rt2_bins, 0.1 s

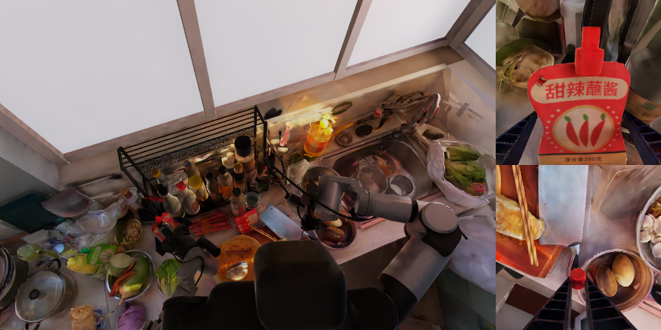R 311 -176 187, 5 7 -100, 79 -62 0, 16. L 348 401 80, 60 66 -46, 75 -67 1, 103. Camera 40 55 1202, 46 -1 -89, -5 -100 -2

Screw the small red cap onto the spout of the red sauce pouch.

0 128 128 128 128 128 128 253 128 128 128 128 128 128 0
